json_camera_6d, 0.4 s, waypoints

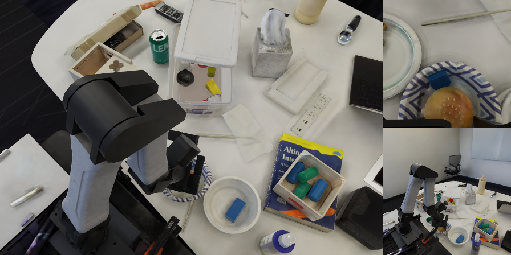R -26 158 802, 27 8 96, 94 19 -28, 69. Camera 836, 1 -46 -89
{"arm": {"position": [-0.026, 0.158, 0.802], "rotation": [0.207, -0.978, 0.023, 0.941, 0.192, -0.280], "gripper": 0.069}}

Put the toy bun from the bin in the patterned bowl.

{"arm": {"position": [-0.024, 0.161, 0.807], "rotation": [0.185, -0.983, 0.015, 0.942, 0.173, -0.288], "gripper": 0.035}}
